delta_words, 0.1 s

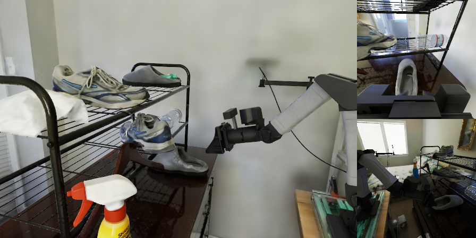R 139 356 858, -84 30 45, 48 1 88, 41. Camera 453, 1 27 96, 100 -3 0

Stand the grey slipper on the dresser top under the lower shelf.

R right 7 up 4 near 6 ccw 1 tipright 1
